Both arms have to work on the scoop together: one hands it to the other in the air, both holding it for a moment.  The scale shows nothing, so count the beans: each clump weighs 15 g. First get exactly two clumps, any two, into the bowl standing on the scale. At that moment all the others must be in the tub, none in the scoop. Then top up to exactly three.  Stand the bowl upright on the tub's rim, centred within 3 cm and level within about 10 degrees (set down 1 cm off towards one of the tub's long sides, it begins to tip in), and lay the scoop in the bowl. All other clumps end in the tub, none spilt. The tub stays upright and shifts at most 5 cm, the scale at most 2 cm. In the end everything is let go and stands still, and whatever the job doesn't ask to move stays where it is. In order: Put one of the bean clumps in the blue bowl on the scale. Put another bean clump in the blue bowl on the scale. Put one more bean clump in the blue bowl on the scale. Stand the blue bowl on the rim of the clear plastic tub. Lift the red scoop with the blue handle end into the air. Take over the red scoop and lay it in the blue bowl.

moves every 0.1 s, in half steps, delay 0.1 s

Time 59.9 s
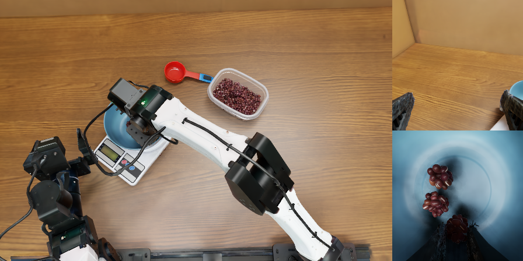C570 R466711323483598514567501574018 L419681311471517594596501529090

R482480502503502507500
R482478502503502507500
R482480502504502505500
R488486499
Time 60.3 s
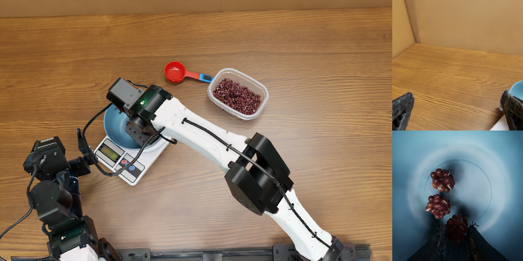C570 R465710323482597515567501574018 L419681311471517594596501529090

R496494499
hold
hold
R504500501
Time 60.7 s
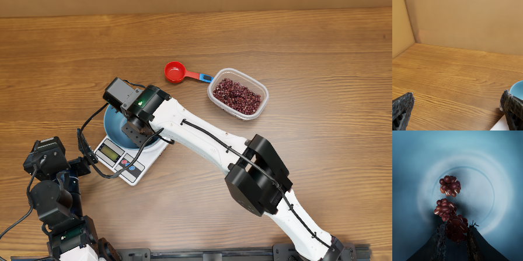C570 R463708323480597516568502573018 L419681311471517594596501529090

R504502501
R504502501
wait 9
R503500500500502500515
R503498500500504500515
R503490500499514502509
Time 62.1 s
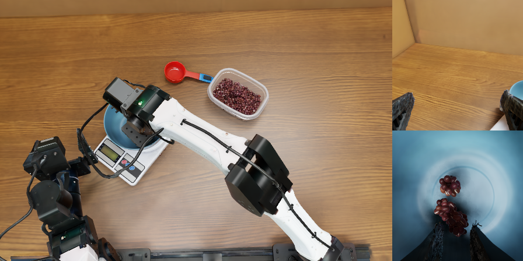C570 R463708323481597516568502573032 L419681311471517594596501529090

R502482501499522502500
R502470501498534503500
R494456505500542507500
R486444510502548511500
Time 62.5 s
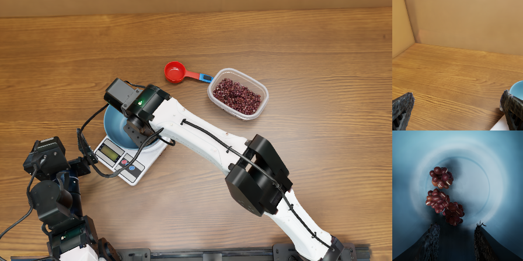C570 R466708322485598515576502566032 L419681311471517594596501529090

R483444507504552512500
R483450503502552511500
R484456501500552510500
R487462501501552513500
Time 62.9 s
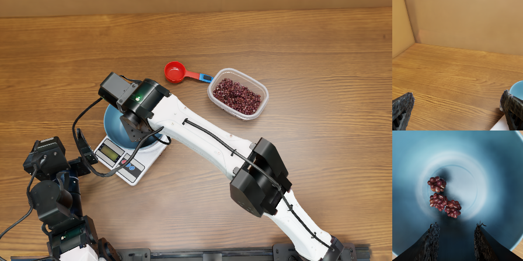C570 R465699322486597519590505542032 L419681311471517594596501529090

R489466502502554514500
R497468498502554511500
R499462494502554511500
R499462494502552511500
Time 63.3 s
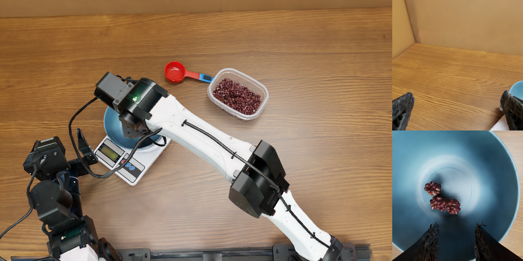C570 R466697322489597521598507521032 L419681311471517594596501529090

R503462492503552510500
R506466492503554510500
R510470490504554512500
R514472488505554513500
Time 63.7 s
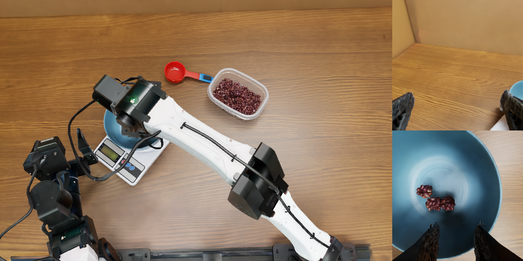C570 R468696321494598521600507495032 L419681311471517594596501529090

R524474480504552512500
R520464482507550515500
R516460484508544513500
R511460488508538513500
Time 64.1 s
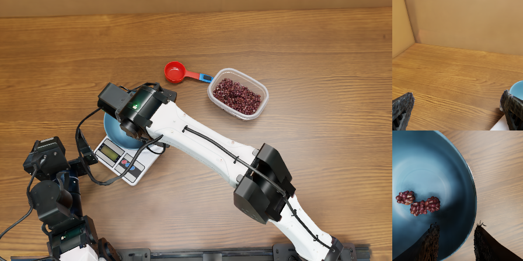C570 R473698317500598521594507467032 L419681311471517594596501529090

R503464492509526511500
R502468494509522511500
R503468492509522511500
R507466490507524510500
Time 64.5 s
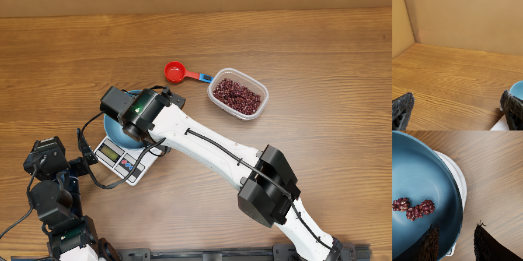C570 R476698316502598521589508455032 L419681311471517594596501529090

R507464490507526510500
R502464494509520511500
R498466496507512510500
R494466498509506509500
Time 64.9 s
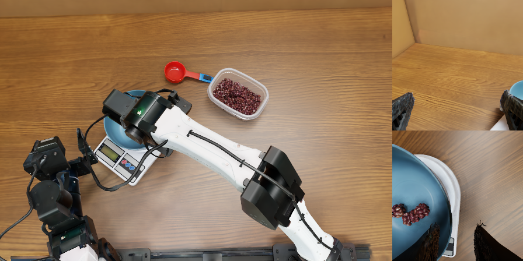C570 R477698315503598521584509447032 L419681311471517594596501529090

R493466500509502509500
R493466500509500509500
R494466498509500509500
R494468498507500507500
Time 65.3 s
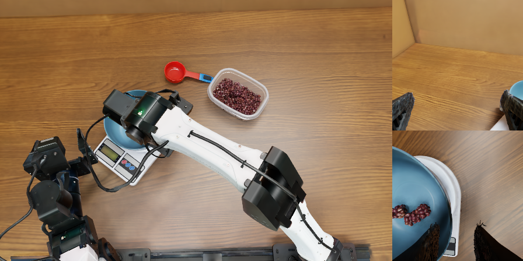C570 R477696315501597522583512446032 L419681311471517594596501529090

R496480499
R497496500
hold
hold
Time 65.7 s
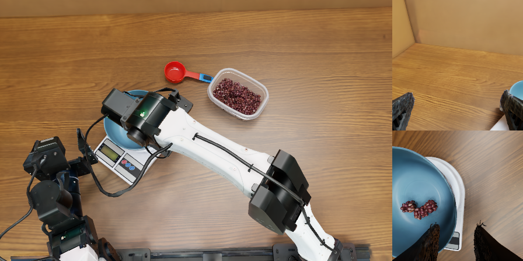C570 R476693315499597525583515446032 L419681311471517594596501529090

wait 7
R499520504
R499534509
R500542510498498496500
R503538510
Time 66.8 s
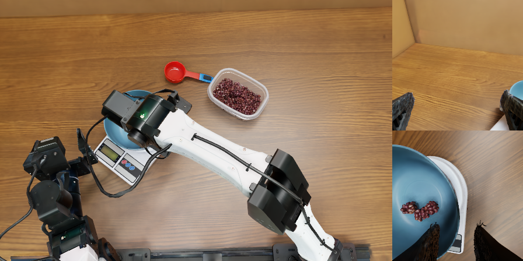C570 R475696316498597525583516446032 L419681311471517594596501529090

R502540511
R507544510497498493500
R507546510496498492500
R510546510496498492500
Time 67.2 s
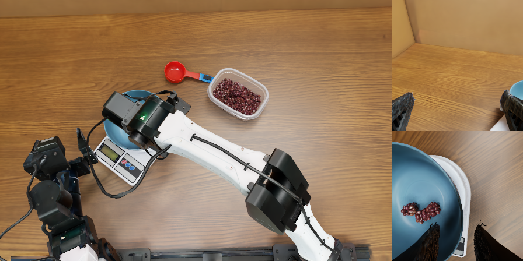C570 R474698316496596526582518446032 L419681311471517594596501529090

R508544513496498492500
R511546513496498492500
R509542511496498492500
R511538508496498492500
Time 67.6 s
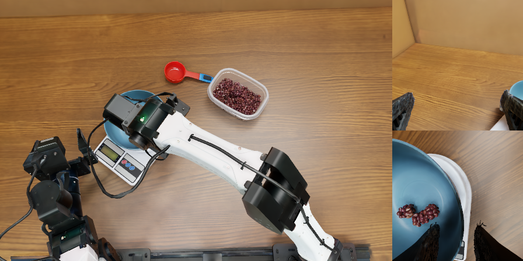C570 R474701317496596526583518447032 L419681311471517594596501529090

R510534507496498492500
R510530507496498492500
R509528509496498492500
R509528509496498492500
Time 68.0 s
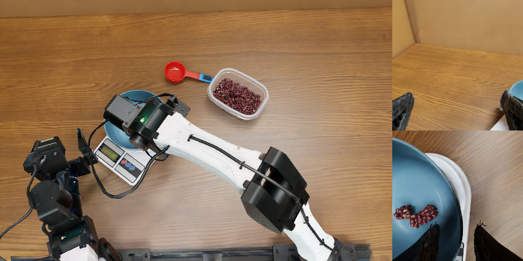C570 R474702317497596526583517447032 L419681311471517594596501529090

R509528509497498493500
R507520507
R507508507
R507504507
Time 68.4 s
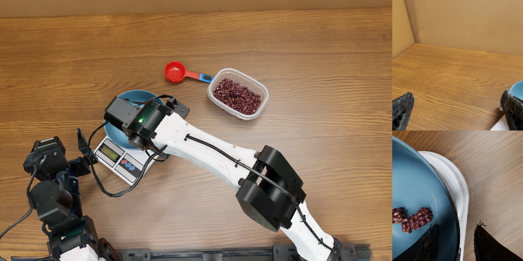C570 R475705317499597525584515448032 L419681311471517594596501529090

R504504505
R502504501
hold
hold
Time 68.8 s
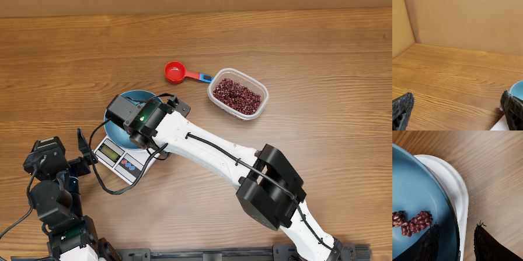C570 R475705318499597525584514447032 L419681311471517594596501529090

hold
hold
hold
R500500500499500502467
R500500500499500502467
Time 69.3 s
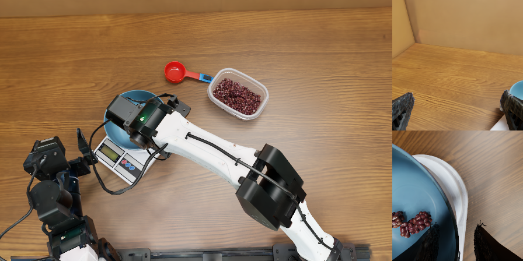C570 R475705317499597525584514447022 L419681311471517594596501529090

R500498500498500499489
R501498498498500499495
R498498499499500502495
R497498500499500502495
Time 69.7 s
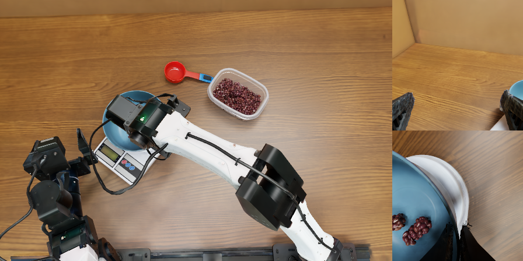C570 R475705318499597525584515447005 L419681311471517594596501529090

hold
hold
hold
hold
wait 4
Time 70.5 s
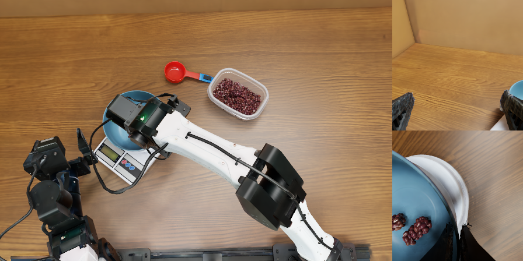C570 R475705318499597525584514447005 L419681311471517594596501529090

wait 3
R502470501
R506444502
R525430513
R542426527505502506495
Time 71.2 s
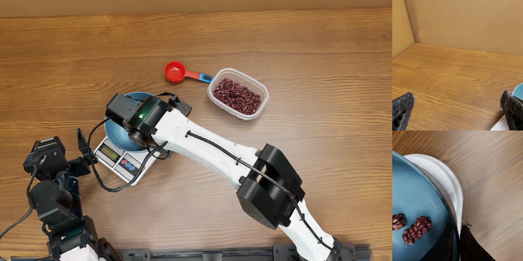C570 R477703317502598522584510447005 L419681311471517594596501529090

R554428528507502507495
R566418527509500509495
R573416522509498509495
R578424518508496506495
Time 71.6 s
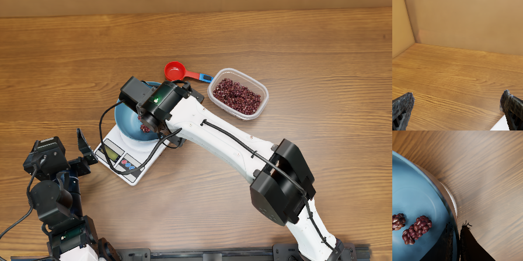C570 R486696323501598522583511445005 L419681311471517594596501529090

R584438520507496505495 L517504514496494492500
R586448517505496503495 L534508529492490484500
R585452518505496503495 L538510537491484479500
R581454521507496505495 L527498538495474477500
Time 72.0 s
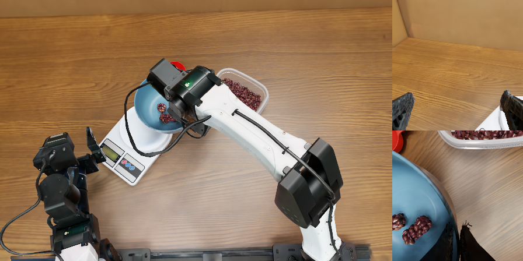C570 R501692327503598520583509445005 L426684315475525594596497527090

R581458521508496506495 L522494538495468477500
R581460521507496507495 L521494537494468474500
R581466521508494506495 L521492537496466475500
R581470521508494506495 L525492537497468473500
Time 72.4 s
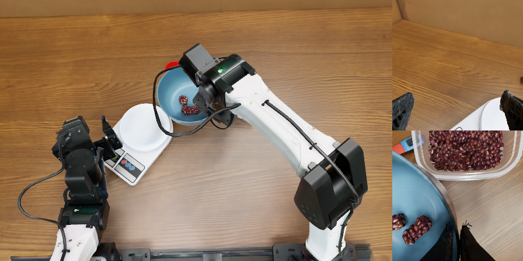C570 R515690332502598520582510444005 L433687322470537588593489536090

R578474518508494506495 L528492540498470474500
R577480515508494506495 L530490541500470473500
R576484517508494506495 L534492541500470473500
R574486516507492505495 L537492541500472473500
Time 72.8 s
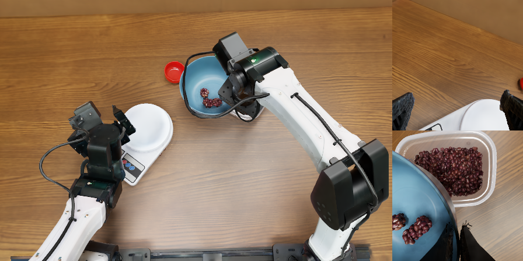C570 R528692336501598520582510443005 L440690328465548581586483547090

R574492516507492505495 L538492544501472471500
R573496518509492504495 L541492546501472471500
R573498515509492504495 L544494546501474471500
R544488507508492503495 L553496550500472468500
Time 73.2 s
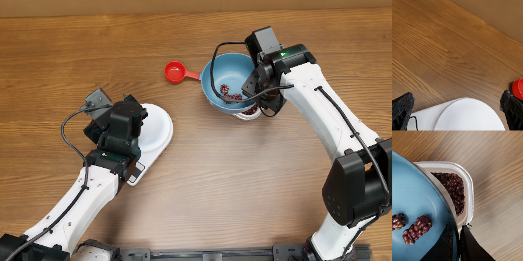C570 R542696341501598520582511443005 L447692335464557573578476558090

R517478497508492503495 L560500554497472466500
R505478493509496501495 L546496545502476472500
R505478493508498503495 L550498547502474472500
R505478493508500503495 L556502549498474469500
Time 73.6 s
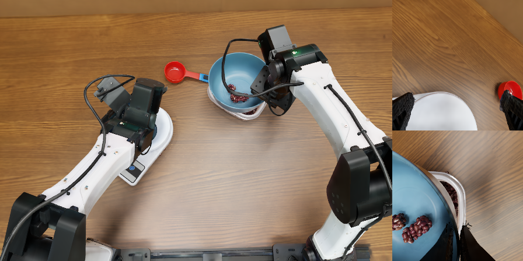C570 R544696341499598520583511446005 L454693341463566565567471568090

R505478493508500503495 L552502544500480473500
R501478496508500503495 L558504546499480470500
R498484499506500502495 L564508548493478468500
R498492499 L559508544495482472500
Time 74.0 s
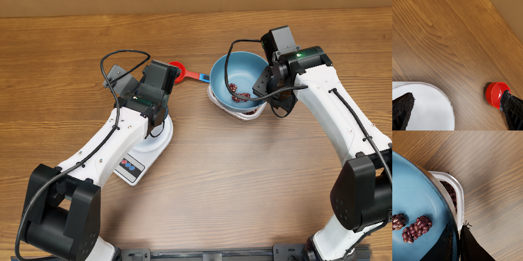C570 R544693341498597523583514446005 L462694349465574557556467576090

L564512545498482469500
L568512546493480468500
L562510541495484472500
L563514539494482471500
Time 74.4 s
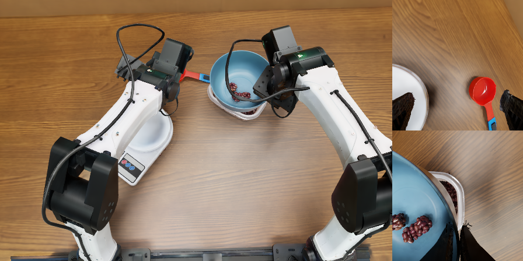C570 R544693340498597523583514446005 L469696355470580552545464582090

L561514536492484473500
L562512541494484474500
L547514524495488479500
L541512519496490482500
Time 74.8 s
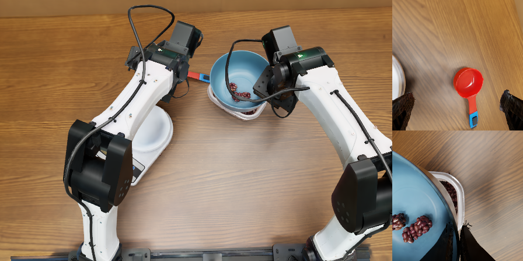C570 R544693340498597523583514446005 L476698362476586546534463587090

L537510517496492485500
L538510519495492487500
L534512514495492489500
L532514513495494489500
